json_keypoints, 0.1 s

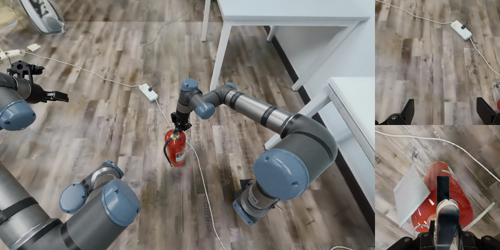R 349 -12 461, -18 18 -97, -70 -72 0, 30. L 374 512 715, 47 1 -88, 0 -100 -1, 87. Camera -105 -12 1277, 51 -6 -86, -6 -100 3
{"right": {"points": [371.6, -34.1, 577.3, 366.9, 5.4, 461.3, 332.1, -30.4, 461.3]}, "left": {"points": [317.3, 511.1, 821.2, 374.0, 458.6, 714.8, 374.2, 566.0, 716.1]}}

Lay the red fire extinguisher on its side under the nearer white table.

{"right": {"points": [371.4, -34.0, 576.2, 356.3, -5.1, 460.3, 342.3, -19.5, 460.2]}}
